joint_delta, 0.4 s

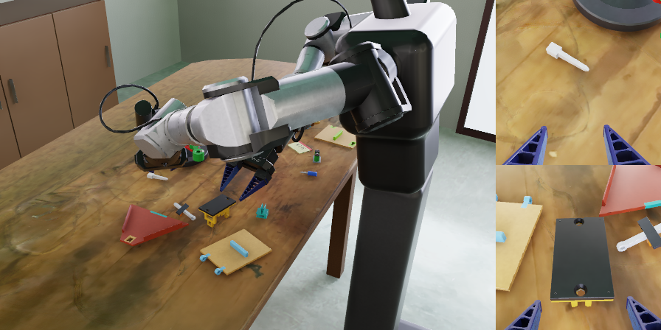R joints -77 -32 96 -103 0 18 -19, 306 192 57, 18 87 -47, 98 -20 1, 63. L joints -62 81 -73 -92 119 26 132, 490 231 94, 47 -53 -71, -75 -66 0, 43. Camera -241 1130 788, 40 -76 -51, -88 -47 0

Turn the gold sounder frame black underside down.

R503532499539498491501501 L500500500500500500500501
